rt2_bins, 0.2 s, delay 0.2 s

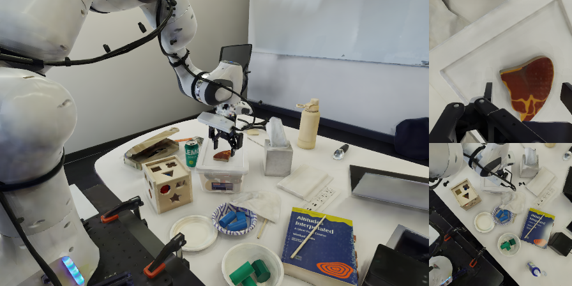R 623 139 154, -1 9 -100, -14 99 9, 78. Camera -21 -459 622, 63 64 -44, 70 -71 -2

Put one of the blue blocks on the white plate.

0 100 97 121 125 127 126 151
